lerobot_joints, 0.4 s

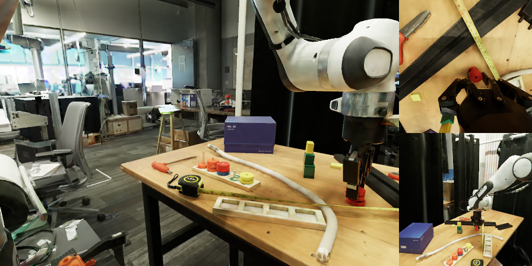R joints -11 35 -2 -102 2 137 -108, 645 -142 31, 0 -1 -100, -100 -7 0, 37. Camera 78 -301 271, 61 76 -21, 78 -63 -2
{"j1.pos": -10.5, "j2.pos": 34.6, "j3.pos": -2.0, "j4.pos": -102.0, "j5.pos": 2.0, "j6.pos": 136.9, "j7.pos": -108.1, "grip.pos": 44}

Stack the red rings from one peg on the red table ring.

{"j1.pos": -11.3, "j2.pos": 35.5, "j3.pos": -1.4, "j4.pos": -101.2, "j5.pos": 2.4, "j6.pos": 137.1, "j7.pos": -108.6, "grip.pos": 0}
